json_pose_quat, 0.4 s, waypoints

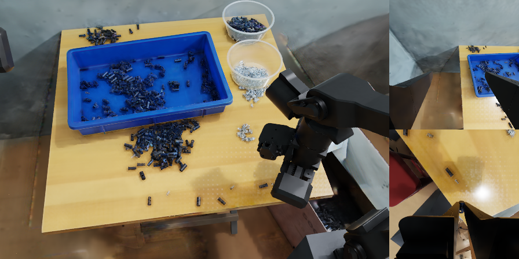R 173 -234 57, 0 0 -100, 83 -56 0, 6. L 351 309 296, 79 -1 -62, -1 -100 0, 85. Camera -118 15 696, 56 -9 -83, -15 -99 1
{"right": {"position": [0.173, -0.234, 0.057], "rotation": [0.001, -0.884, -0.467, -0.001], "gripper": 0.006}, "left": {"position": [0.351, 0.309, 0.296], "rotation": [0.003, 0.899, -0.004, 0.439], "gripper": 0.085}}

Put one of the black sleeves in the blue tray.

{"right": {"position": [0.282, -0.170, 0.103], "rotation": [0.005, -0.921, -0.388, -0.044], "gripper": 0.000}}
